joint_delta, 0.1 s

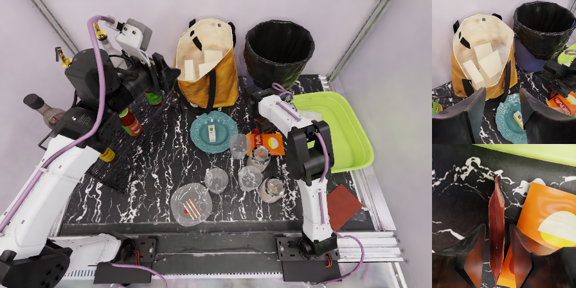R joints 19 136 111 -63 36 92, 465 -222 25, 21 -55 -81, -95 -30 -5, 30. L joints -21 84 88 -10 10 0, 427 109 406, 85 -52 -10, -52 -85 1, 45. Camera 28 -13 780, 43 1 -90, -1 -100 -2

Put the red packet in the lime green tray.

R500500500500500500478 L500500500500500500501
